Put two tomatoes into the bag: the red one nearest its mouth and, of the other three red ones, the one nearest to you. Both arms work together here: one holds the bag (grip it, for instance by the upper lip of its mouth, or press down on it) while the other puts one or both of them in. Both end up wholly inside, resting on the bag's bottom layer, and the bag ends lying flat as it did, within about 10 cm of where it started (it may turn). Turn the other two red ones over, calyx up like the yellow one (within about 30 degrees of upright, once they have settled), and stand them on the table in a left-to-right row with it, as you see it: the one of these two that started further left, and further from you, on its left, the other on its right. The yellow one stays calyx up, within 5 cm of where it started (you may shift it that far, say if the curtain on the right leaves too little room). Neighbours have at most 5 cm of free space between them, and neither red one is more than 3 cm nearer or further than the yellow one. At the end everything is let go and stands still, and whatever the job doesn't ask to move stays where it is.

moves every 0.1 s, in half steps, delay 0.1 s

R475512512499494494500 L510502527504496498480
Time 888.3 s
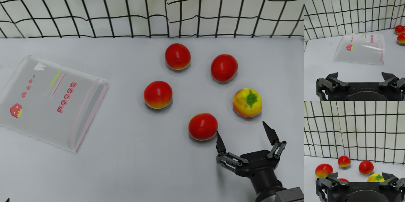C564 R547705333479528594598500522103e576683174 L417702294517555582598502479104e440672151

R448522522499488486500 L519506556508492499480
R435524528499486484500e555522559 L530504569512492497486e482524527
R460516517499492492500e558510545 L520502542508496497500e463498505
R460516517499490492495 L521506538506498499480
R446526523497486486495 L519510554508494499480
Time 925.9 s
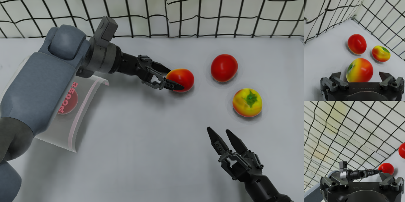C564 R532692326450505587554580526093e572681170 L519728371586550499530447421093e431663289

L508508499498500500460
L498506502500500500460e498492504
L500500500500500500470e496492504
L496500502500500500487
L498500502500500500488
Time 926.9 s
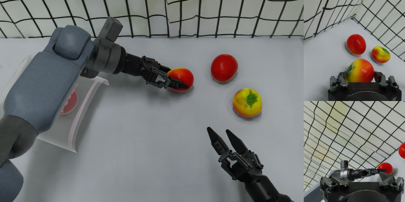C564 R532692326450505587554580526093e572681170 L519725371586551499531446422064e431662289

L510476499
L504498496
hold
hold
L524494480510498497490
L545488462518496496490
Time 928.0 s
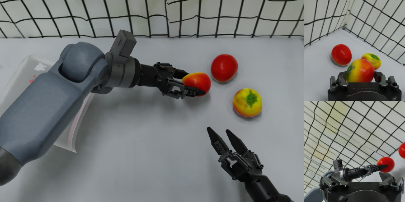C564 R532692326450505587554580526093e572681170 L532720361588546509530459414064e419671278

L543484464520498496490
L540488461512502495490
L520492480546524504490
L500496500587542514490
L498498500597548516490
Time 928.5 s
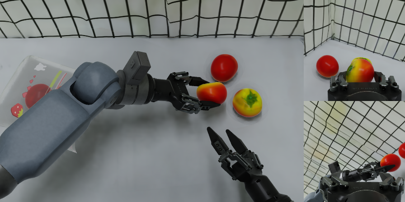C564 R532692326450505587554580526093e572681170 L538718356589543515517499401064e415671275

L500498498595548516490
L500500500595546516490e495486510
L496500502595546516490e496492504
L504526500551526508490
L508554501510506501490
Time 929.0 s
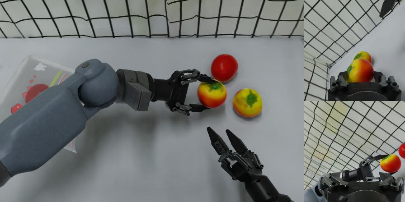C564 R532692326450505587554580526093e572681170 L538718356589543514478568430064e414667278

L504560500
L496550502
L498522504
L500508500
L500502500500500500522
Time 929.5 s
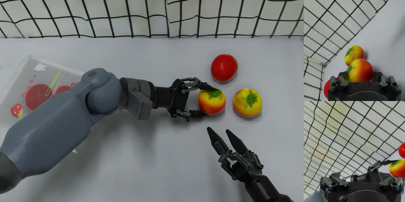C564 R532692326450505587554580526093e572681170 L539728356589543514477569431064e417669278

L500502500500500500522
L500502500500500500517
L500502500500500500505
hold
hold
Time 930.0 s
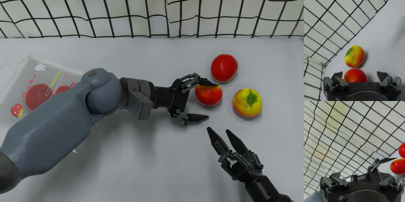C564 R532692326450505587554580526093e572681170 L539728356589543514478569431084e417669278

hold
L478486496
L458472494
L448458495
L456450494
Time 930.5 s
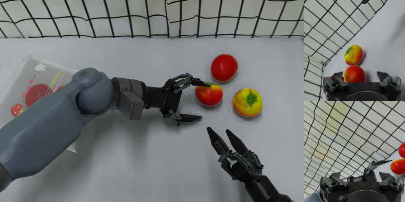C564 R532692326450505587554580526093e572681170 L533726355589544514477568430084e413668276

L464432495502500500509e460488480
L470420495502500500509e463486483
L488442495461480491506
L498480498417460485500
L502500496405454484500
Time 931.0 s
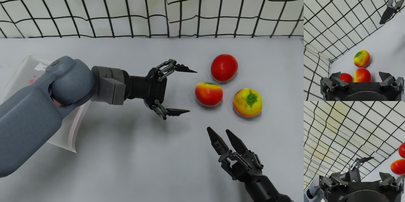C564 R532692326450505587554580526093e572681170 L526712354589543514493544410093e405667272

L502500498405454484500
L510500521439464491500e531534491
L520504544474474500500e542528504
L524504552482476502500
L517508554480476502500
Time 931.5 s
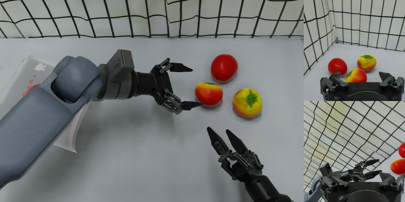C564 R532692326450505587554580526093e572681170 L529714361586547521526494404093e412673271

L511500535490484501500
L507500531492486501500
L509502535488484501500
L515502531488486501500
L506498523494492501500
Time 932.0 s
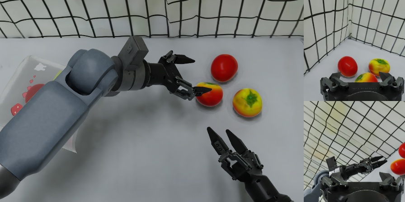C564 R532692326450505587554580526093e572681170 L533716370582551527540484410093e418674274

L504498520496492502500
L504500522494490501500e505486514
L507496517494494499500e500482518
L501500516496496502500
L501502514496494502500
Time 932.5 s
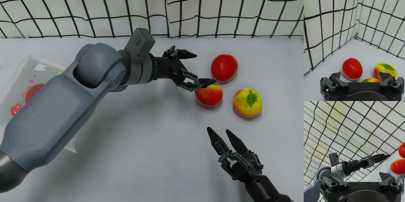C564 R532692326450505587554580526093e572681170 L534716373580552530545481413093e421672277

L505500512496494500500
L505498512496494500500e499484514
L503500512496494502500e495480516
L497498510
L497498506
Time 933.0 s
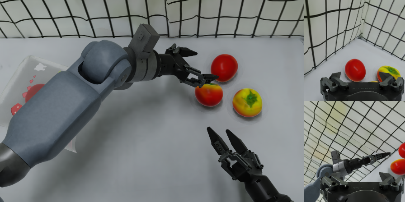C564 R532692326450505587554580526093e572681170 L535716376578554532549478416093e422670280

hold
hold
hold
hold
hold
hold
